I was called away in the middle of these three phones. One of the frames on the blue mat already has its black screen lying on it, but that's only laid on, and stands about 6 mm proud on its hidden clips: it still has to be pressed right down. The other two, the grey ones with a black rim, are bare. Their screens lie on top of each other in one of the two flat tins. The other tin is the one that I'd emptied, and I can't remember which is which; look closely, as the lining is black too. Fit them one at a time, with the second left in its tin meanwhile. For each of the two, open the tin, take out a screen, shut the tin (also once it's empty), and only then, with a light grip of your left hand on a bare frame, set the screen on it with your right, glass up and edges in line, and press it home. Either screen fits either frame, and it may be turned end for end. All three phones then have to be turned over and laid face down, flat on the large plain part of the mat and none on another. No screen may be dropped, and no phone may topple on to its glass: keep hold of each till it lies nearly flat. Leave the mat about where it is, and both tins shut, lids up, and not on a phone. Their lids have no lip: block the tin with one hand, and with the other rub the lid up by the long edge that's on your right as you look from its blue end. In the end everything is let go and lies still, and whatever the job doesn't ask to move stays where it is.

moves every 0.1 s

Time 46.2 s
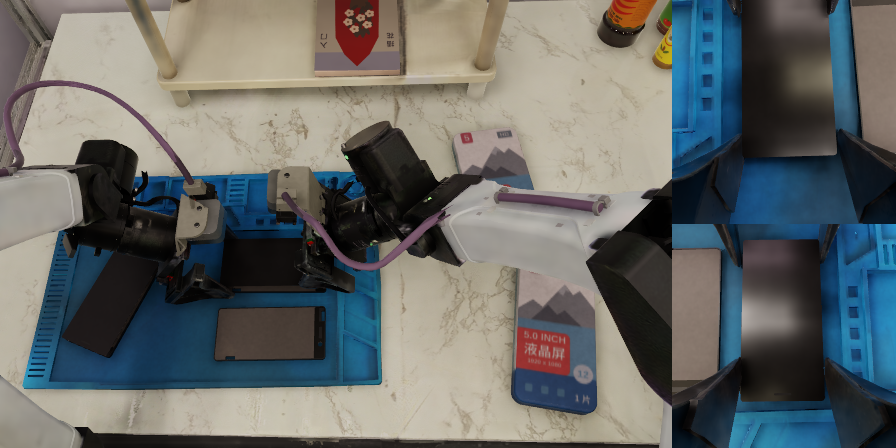C563 R478668321417556500500500600067 L457672321583556499499499400073

L500500500500500500495
R501502501 L500500500500500500495
R501503501
R501503501
R501503501
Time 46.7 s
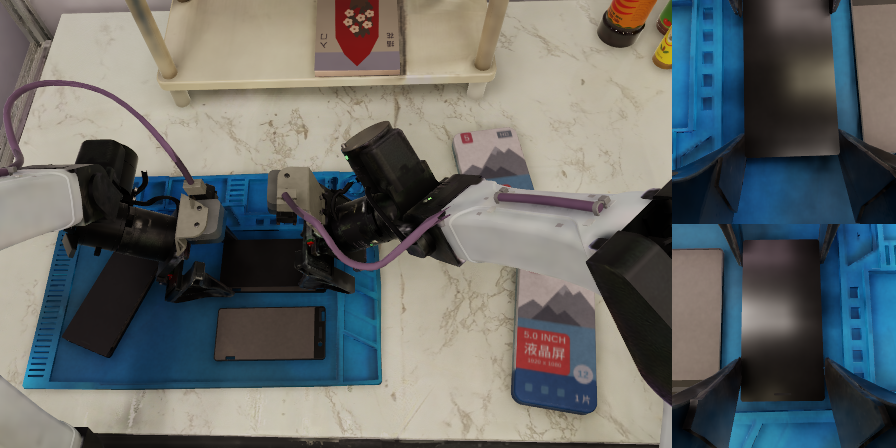C563 R478668321417556499499501600068 L457672321583556499499499400069

R501503501500500499514
R501503501500500499514
R501503500500500499512
R501503500
R501503501
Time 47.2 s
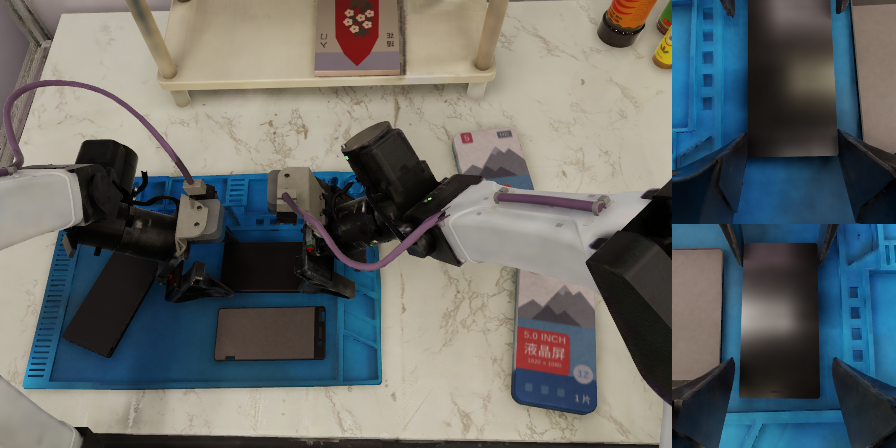C563 R478668321417556499499501600080 L457672321583556499499499400069

R501503501
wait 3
R500496501
R499494501501500501500
R499487501502500502500
R498480502504500503500
R497475502500506502496
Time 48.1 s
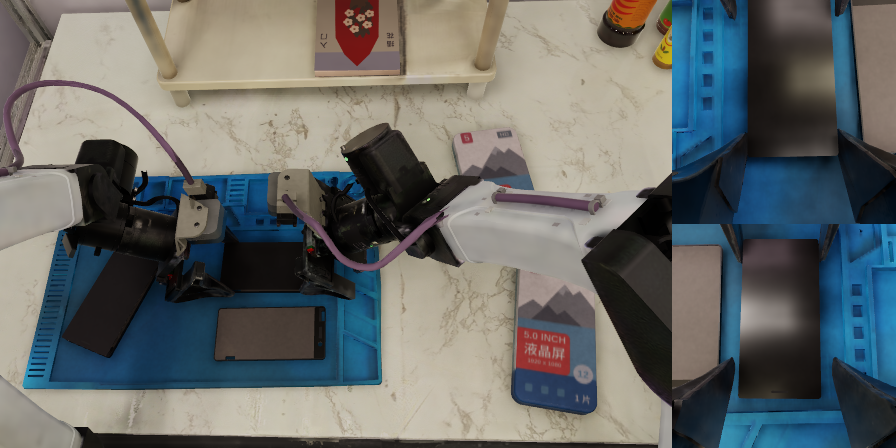C563 R478669321417556499499501600080 L457672321583556499499499400069

R497469503496511501500
R497470503487519498489
R496471501479525495491
R494474501473531492485
R495479500469534491491
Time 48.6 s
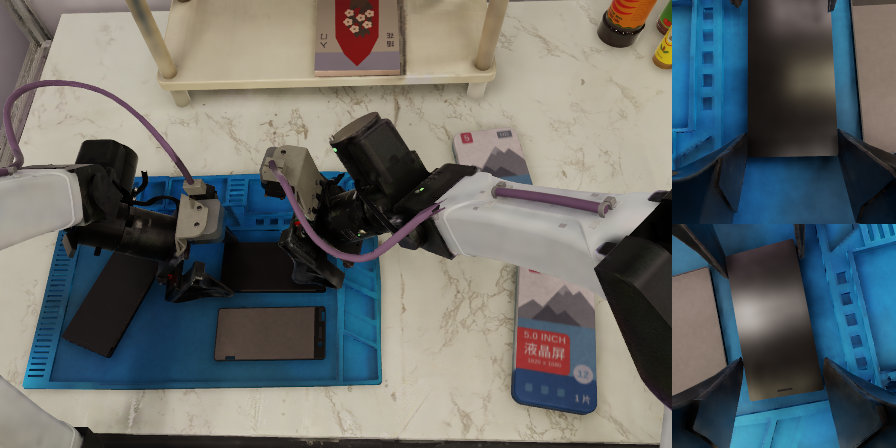C563 R478665322422562507522517596063 L457672321583556499499499400069

R498486498467535489486
R502494495465536488492
R503501494464537486486
R504505492464538485491
R504504491466541485484
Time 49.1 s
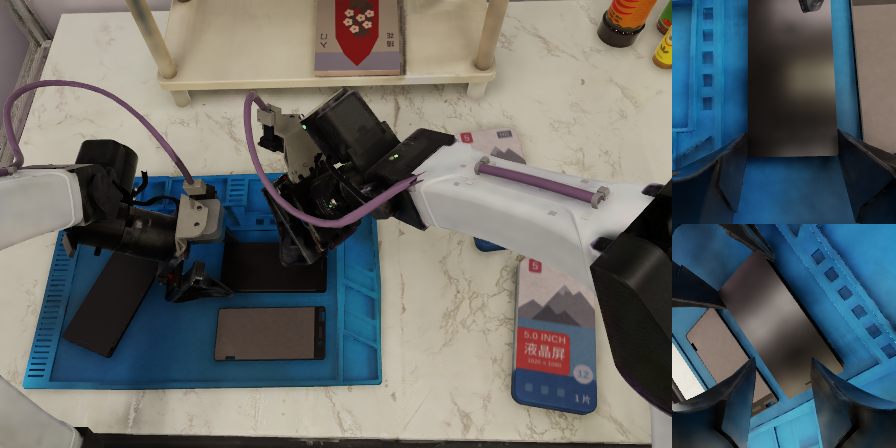C563 R476663323434575511560542568043 L457672321583556499499499400069

R505501491468544485490
R505497493471546485484
R505496495474547485491
R507496497477548485484
R510496498480549485490
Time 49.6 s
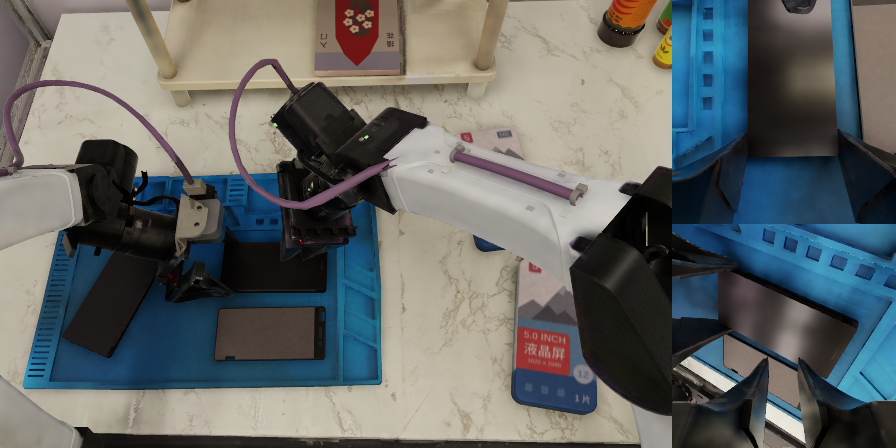C563 R476662322451586515587545522024 L457672321583556499499499400069

R511497499482550485486
R511497500484550485492
R511498500486546485486
R512500499487542486491
R512505498489533487500
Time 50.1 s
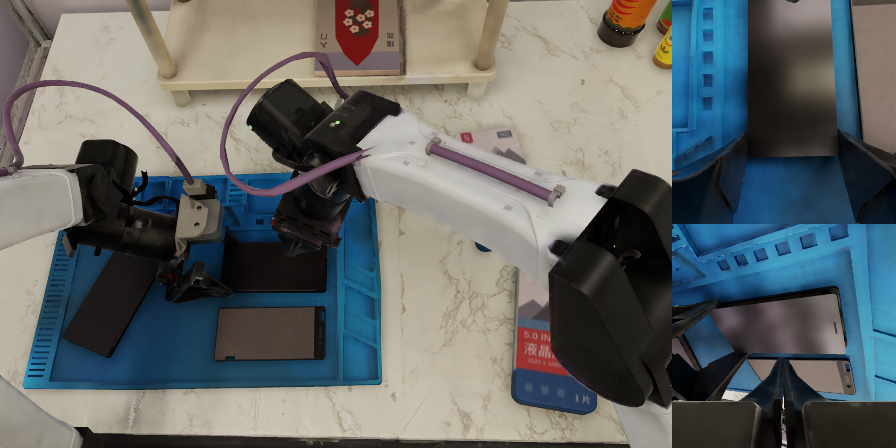C563 R477661323472594518589532468000 L457672321583556499499499400069

R513509497491525488500
R511508497494516491500
R509506496496510493500
R507501497498506495500
R505498498500504496500
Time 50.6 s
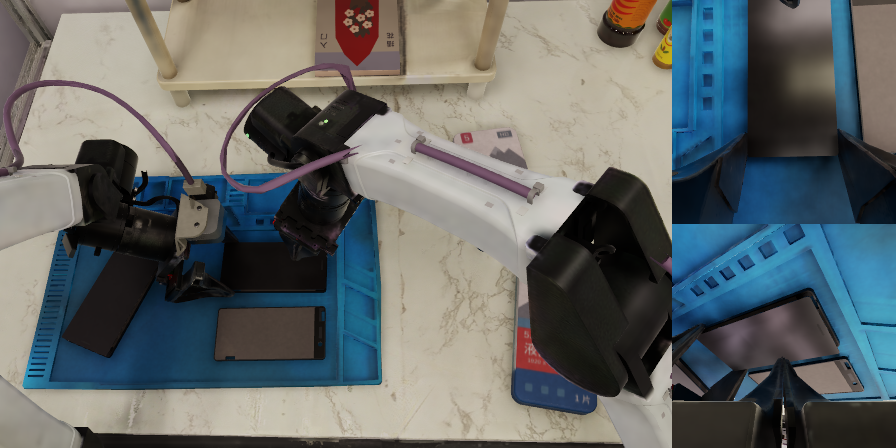C563 R479664323483597514584522450000 L457672321583556499499499400069

R504497498500503496500
R504497499500503496500
R504497498500503497500
R504497498500503497500
R504498498500502497500
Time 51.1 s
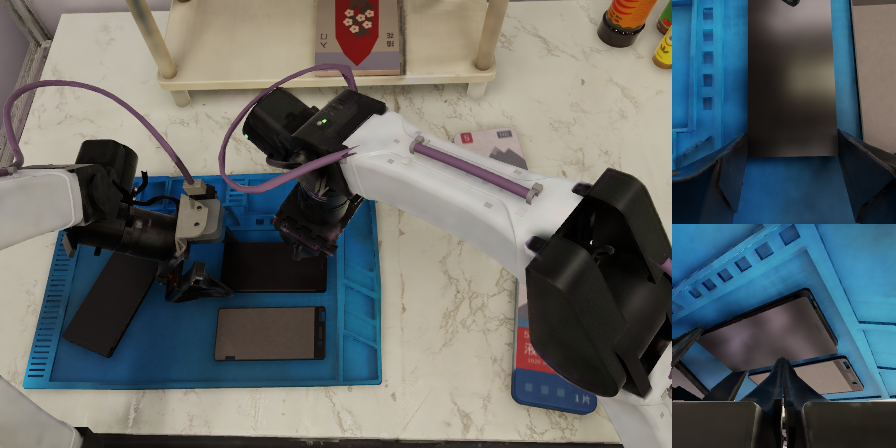C563 R480664322485598514583521448000 L457672321583556499499499400069

R503498499
R502497500
hold
hold
hold
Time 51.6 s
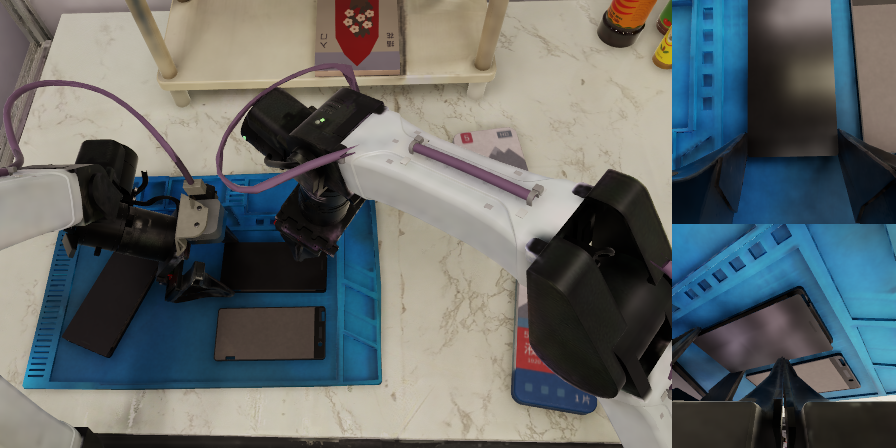C563 R480664322487598515583519447000 L457672321583556499499499400069

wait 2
R497500501
R495501500
R489503500501498501500
R484507499
R479511499500497501500
R477513498500496501500
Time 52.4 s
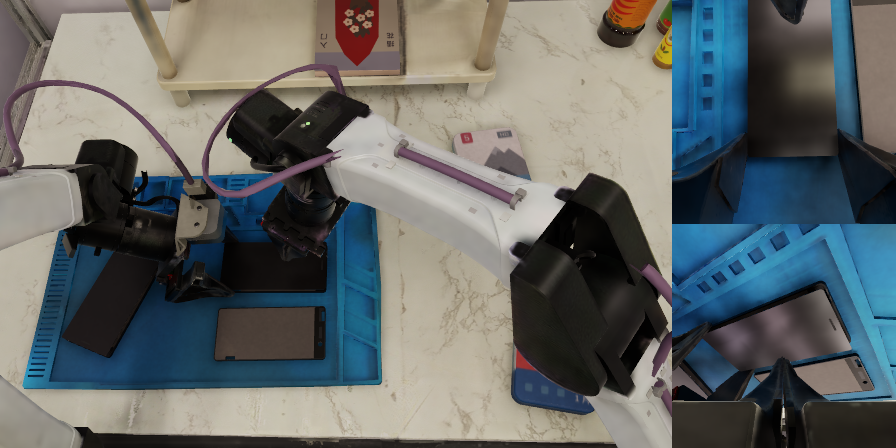C563 R475665322485598516584521449000 L457672321583556499499499400069

R481515498500497500500
R486517498
R492517499498498499500
R496517500
R498514501
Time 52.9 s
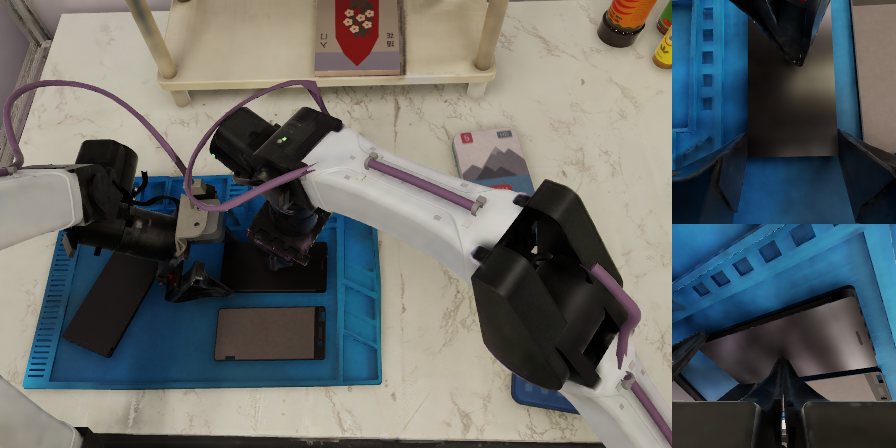C563 R471670322486598514585519451000 L457672321583556499499499400069

R501511499
R502509499
R503510498
R503508498
R503507498
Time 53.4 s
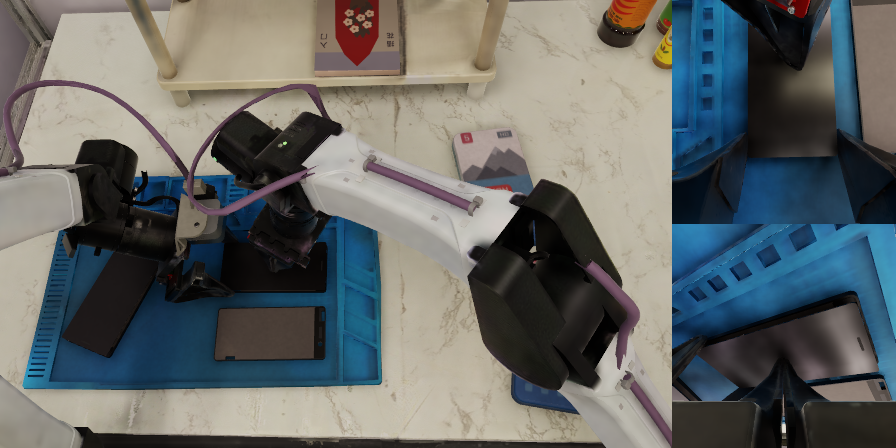C563 R471672322486598514585520451000 L457672321583556499499499400069

R503507498
R503507499
R505507498
R505507497
R506507496
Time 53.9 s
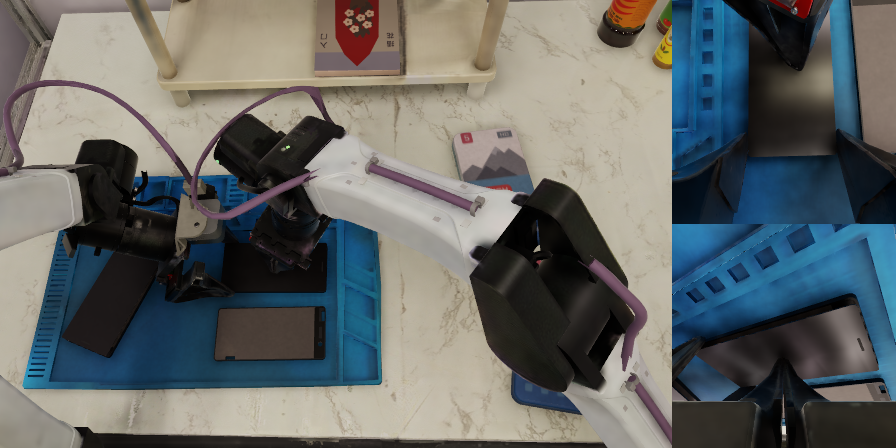C563 R471673322485598515585521451000 L457672321583556499499499400069

R506506495
R506504495
R506504495498499498500
R506504495498499497500
R506504495498499497500
R506504495498499497500
R506504495498500497500
R505497496499500499500
R504490497500500500500
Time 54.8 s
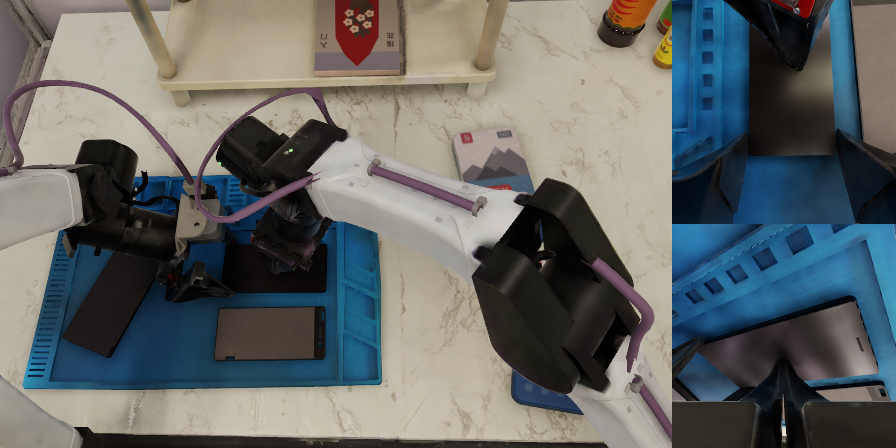C563 R471673322484597516585522451000 L457672321583556499499499400069

R502484499501500501500
R501478499502499502500
R501478499
R501478499
R500479500
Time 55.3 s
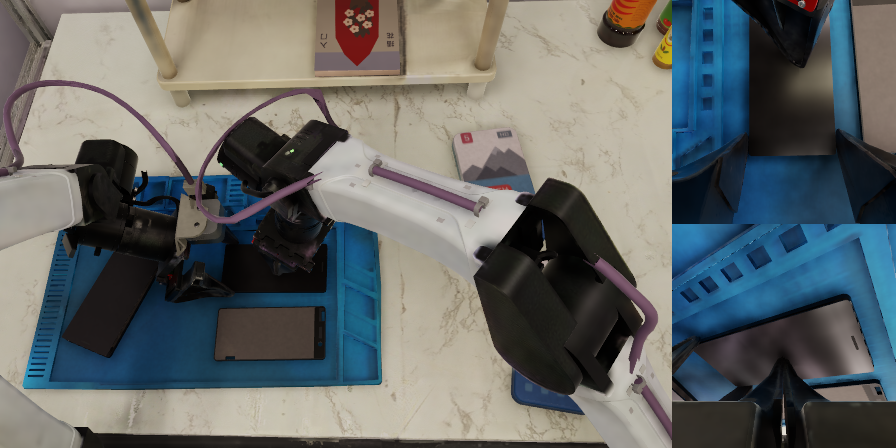C563 R472673321484598515585521452000 L457672321583556499499499400069

R499478501502500503500
R499479501502500503500
R499479501502500503500
R497480502503500504500
R494483504503500504500
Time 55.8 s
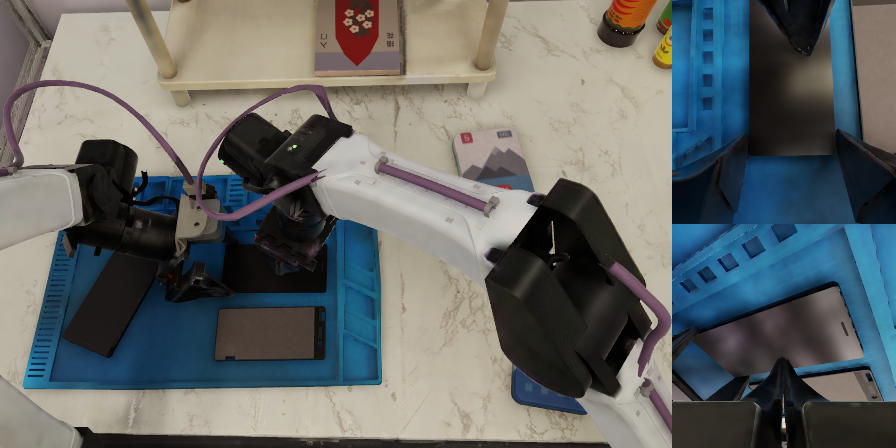C563 R473669320484598515585521452000 L457672321583556499499499400069

R495490504502500503500
R496498503
R496501503
R496501503
R496501503
R496501503
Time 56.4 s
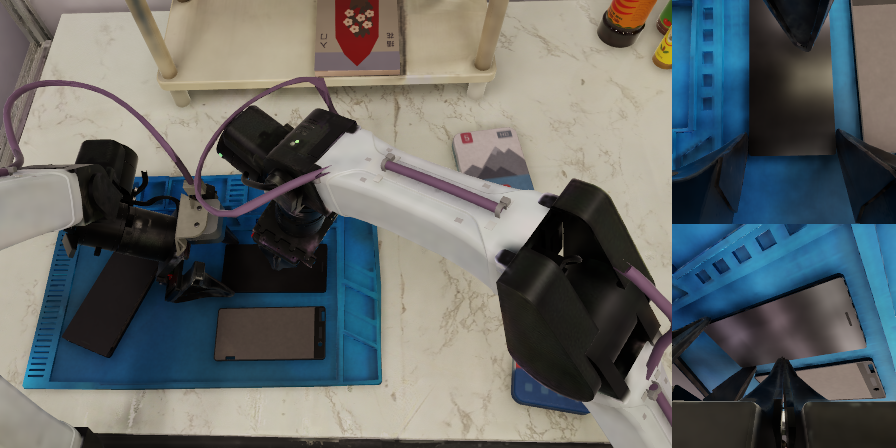C563 R473667320483597516585523452000 L457672321583556499499499400069

R497502502
R498504501
R500506500
R500506500
R500506500
R502503500 L500500500500500500511
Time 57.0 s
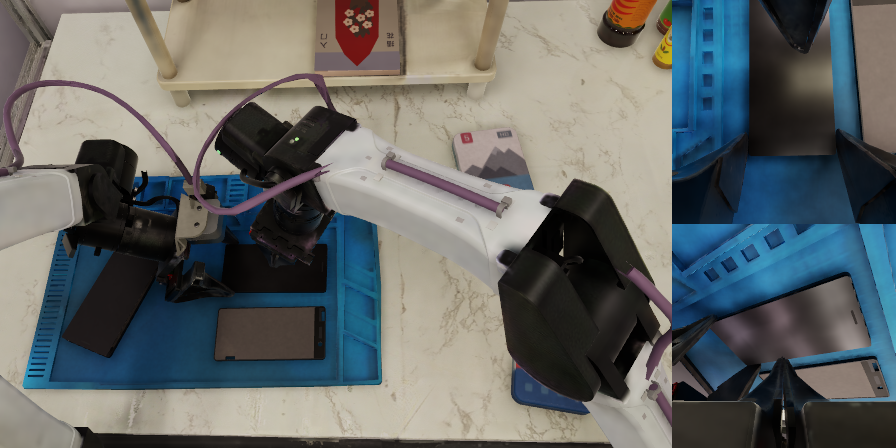C563 R472666321482597517584524452000 L457672321583556499499499400069

R504501500 L500500500500500500511
R510492501500502500500 L500501500500500500510
R517486502500503499500 L500501502
R531477510502501500514 L500501503
R545469517503499501507 L500501503
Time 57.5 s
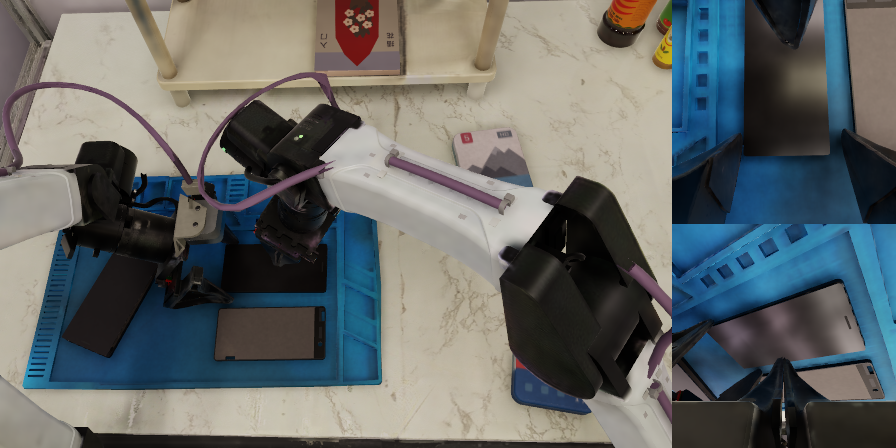C563 R475666322483597516585523452006 L457672320583555498500497400079

R557466529508492503514 L500499503503500500500
R560464540513486506505 L500497504504500500500
R564470545519480506518 L500491506507500501500
R565476546523475505512 L500485508509500501500
R568479543527473503520 L501474512514500501500
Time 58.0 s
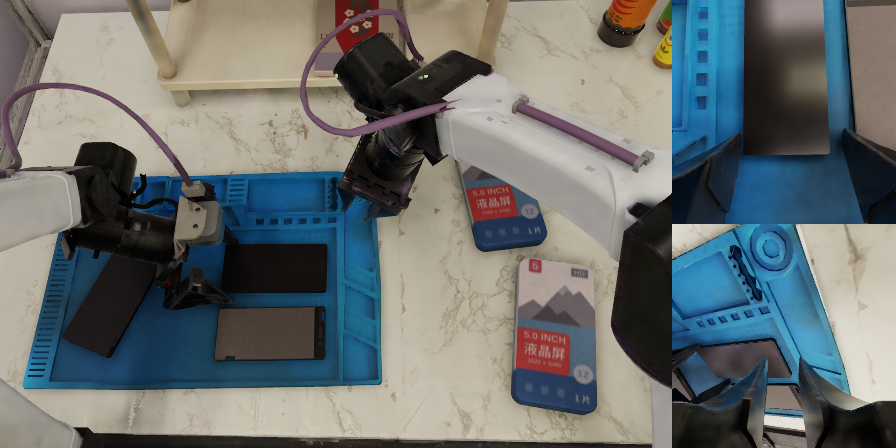C563 R498659336478594524588530464025 L456672320583556499500498400080

R568478543531471501513 L502463516517500500500
R570476540534471498520 L517461529516499498506
R571474539536471496513 L531464539513499496506
R574474534538472492520 L551473550508498494500
R575475531538473489513 L563475560506496492500
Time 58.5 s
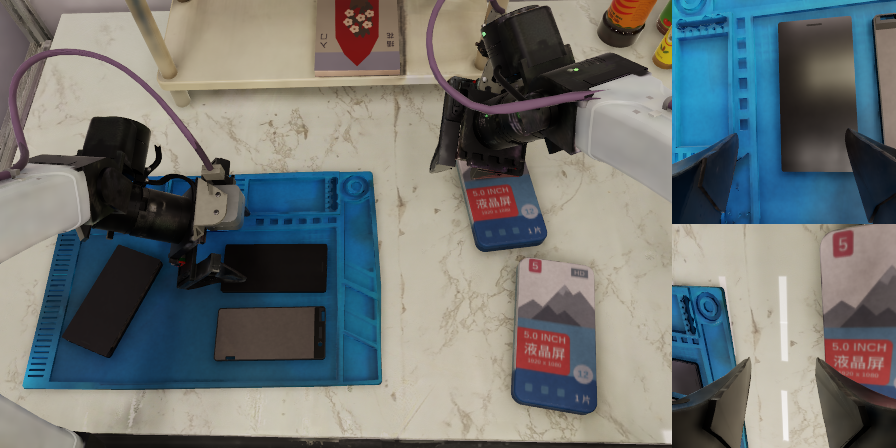C563 R532656349471584546595531503057 L463667328581559505499510400085

R576476525538475485519 L575478561503494490500
R574475522538476482511 L582476558501493488500
R572482519534480483512 L589471551501493485500
R572489518529483485506 L594466545501493483500
R562502516522487490500 L594463534500494481500
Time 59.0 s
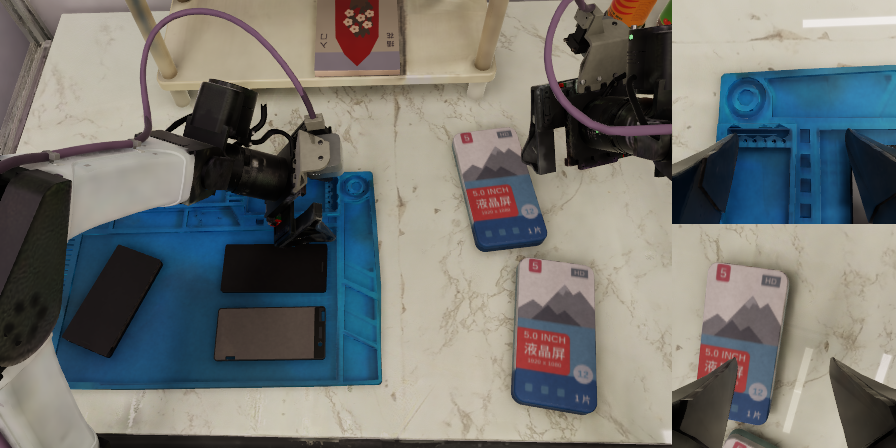C563 R563655355475572565596508528076 L493669342584554506505504400085

R553512513516490494500 L593461527499495479500
R527520508511492497500 L586463519499497480500
R507528506508493499500 L579466515499498480500
R493532503505494500500 L564475513502499484500
R490529501504496501500 L552483513504499486500
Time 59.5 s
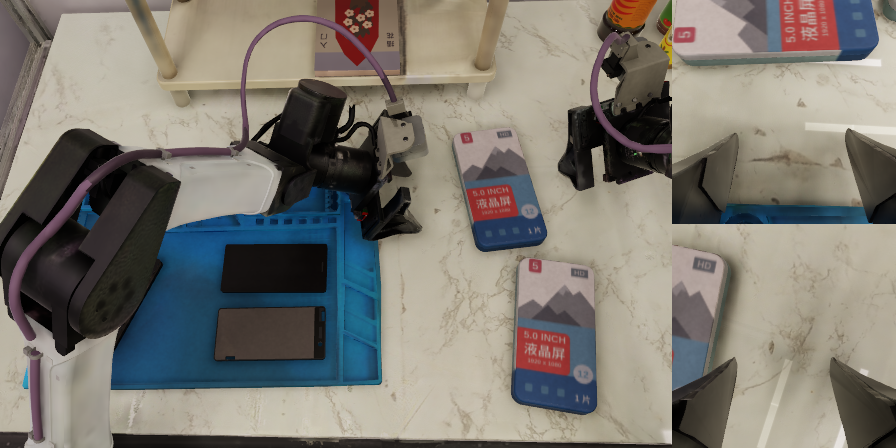C563 R574664356475568569594501533076 L519671344590544506509495401085

R490520503505497501500 L538486514505499489500
R490514504506497501500 L531486514506500490500
R491510503506497501500 L524488510505501492500
R492510501504498501500 L520490506504501494500
R492507500503498501500 L516490502502502495500
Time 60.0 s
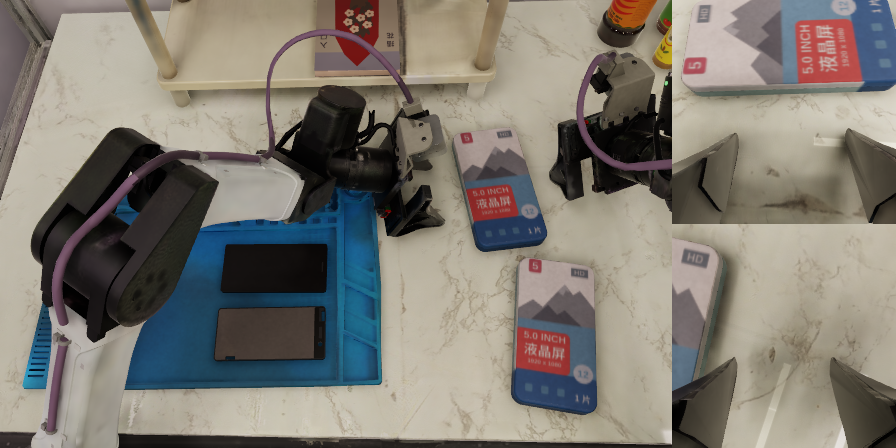C563 R573669357474567570594500534076 L525672348592538510511499401085

R492506500503498501500 L514491501501502496500
R493505499503498501500 L512491500500502497500
R494504498 L511491499500502497500
R495504497 L510491498500502498500
R494504497 L510491498500502498500
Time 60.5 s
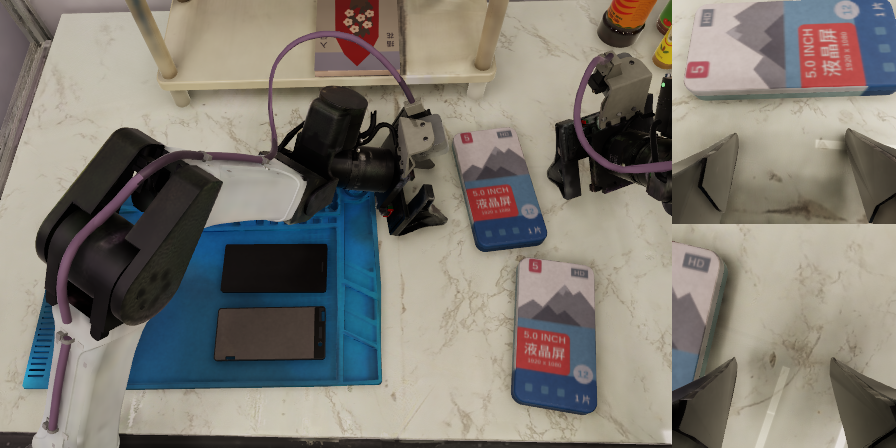C563 R573670358474565571594500535076 L526672349592537510511500401085

R494504496 L510491498500503498500
R495504497 L510490498500502498500
R496501499 L509491498500502498500
R498498501 L507491498500502498500
R499499501 L504491500
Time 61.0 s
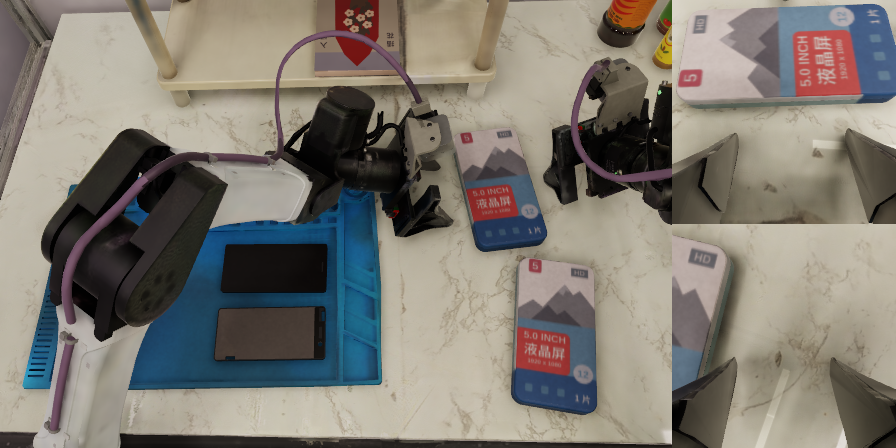C563 R572671357472564572593500536076 L528672348592537509510498401085

L502492501
L502492502502501498500
L502492502502501498500
L501493502502501498500
L501493501502501498500
L501495501
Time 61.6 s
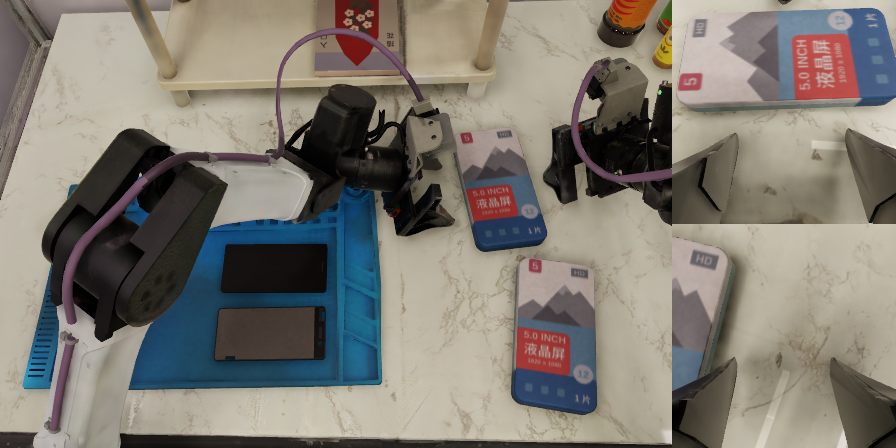C563 R572671357472564572593500536076 L529671348593537508510498401085

L500495501
L500495502
L500495502
L500496502
L500496502
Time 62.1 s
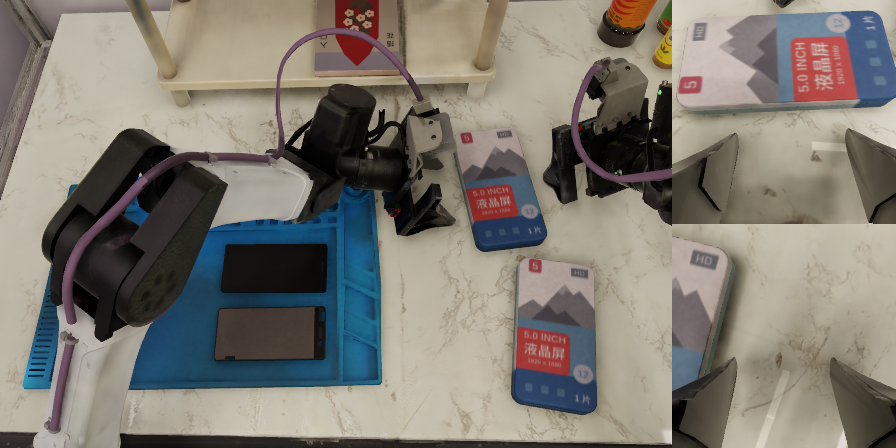C563 R572671357472564572593500536076 L529671348593536508509498400085

L500497502
L499498501
L499498501
hold
R496503499499499500500 L504504501
R493506499499498500500 L509509500500499500500
R489507498 L512510501
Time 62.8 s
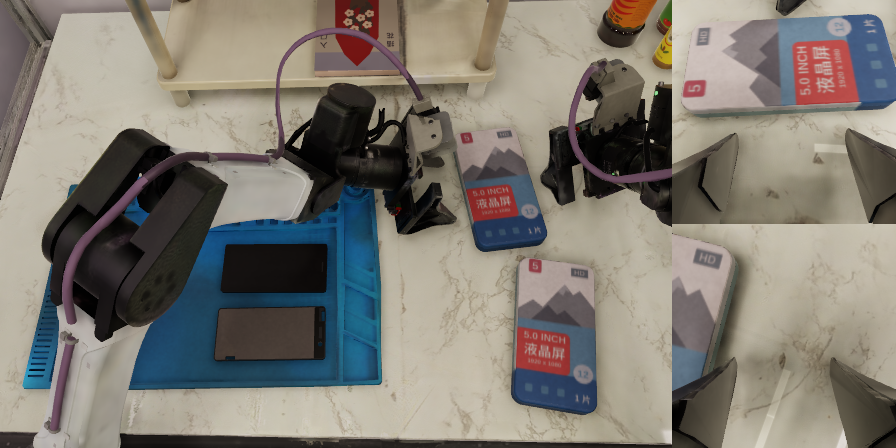C563 R570672357471564571593500537076 L530670348593535509509500400085

R488506498 L515513502
R488502499 L515513501
R490499502 L514511501498498502500
R494498503 L509510501498497502500
R494498502 L506510501498497502500
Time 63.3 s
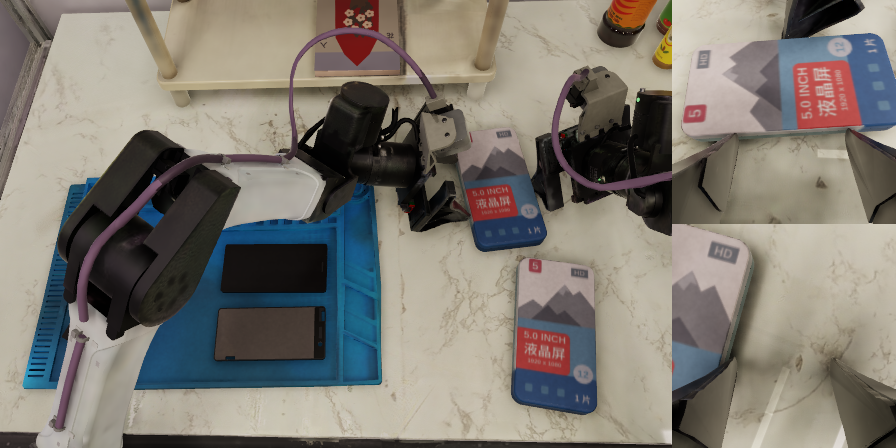C563 R567673356471565570592499539076 L534669349594533508508501400085

R495498501 L503513500498497503500
R495498501 L503513500498498503500
R495498501 L503513499498498503500
R495498501 L503513499498498502500
R495499501 L502512499498499502500
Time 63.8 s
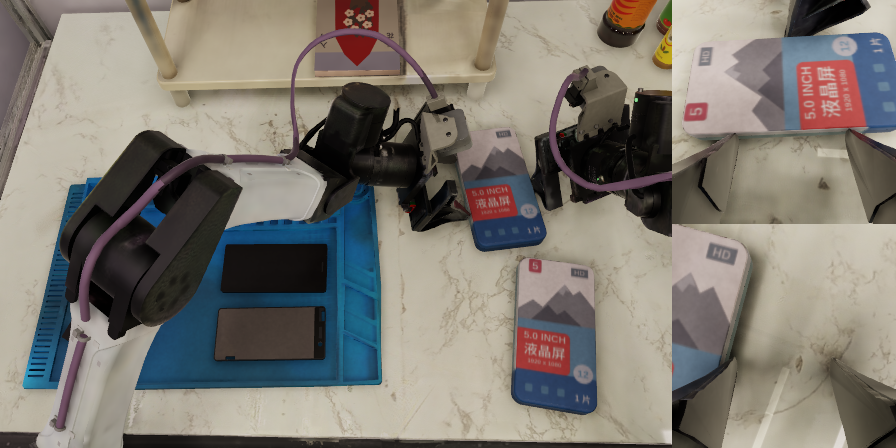C563 R567673356472565570593499538076 L534671349594534510510500401085

R495498500 L502510498
R496498500 L502506498
R496499500 L502502498
R496499500 L502502498
R496498500 L502502498
R496499500 L502502498
R496499500 L502502498
R496499500 L502502498
R497499500 L501502498
R497499500 L502502498
R497499500 L502502498
R497499500 L502502498
R497499500 L501502498
R497499500 L501502498
R497499500 L502502498
R497499500 L502502498
R497499500 L502502498
R497497500 L501501498
R497495500 L501501498
R497493500 L501501498
R498491500 L501501498
R497488500 L501501498
R497486500 L501501498
R496484500 L501501498
